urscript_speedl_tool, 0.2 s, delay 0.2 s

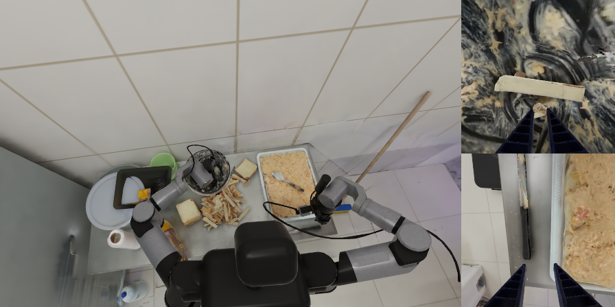R 384 1133 190, -6 98 -18, -15 17 97, 34. L -136 1201 377, 6 98 18, 95 0 -32, 17. Camera 1244, -1 91 42, 100 1 0

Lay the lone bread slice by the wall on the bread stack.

speedl(in_tool([0.000, 0.000, 0.000, 0.00, 0.00, 0.00]), a=5) # right
rq_move(170) # right
speedl(in_tool([-0.002, 0.000, 0.000, 0.00, 0.00, 0.00]), a=5) # left
rq_move(179) # left
